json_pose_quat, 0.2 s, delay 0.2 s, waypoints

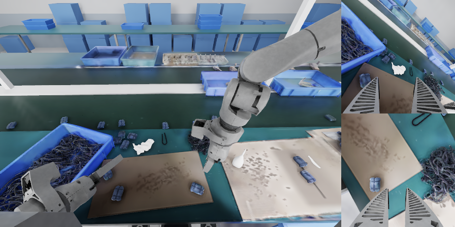R 167 -127 78, 2 7 -100, 90 -44 -1, 44. L 132 234 141, 81 -24 -53, 16 -79 60, 91. Base. Camera -108 23 596, 75 -1 -67, -1 -100 0
{"right": {"position": [0.167, -0.127, 0.078], "rotation": [0.022, -0.849, -0.527, -0.027], "gripper": 0.044}, "left": {"position": [0.132, 0.234, 0.141], "rotation": [0.248, 0.849, 0.214, 0.415], "gripper": 0.091}, "base": [0.000, 0.000, 0.000]}

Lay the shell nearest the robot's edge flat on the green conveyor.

{"right": {"position": [0.213, -0.159, 0.086], "rotation": [0.035, -0.846, -0.529, -0.051], "gripper": 0.046}, "left": {"position": [0.095, 0.226, 0.110], "rotation": [0.297, 0.878, 0.214, 0.308], "gripper": 0.070}}
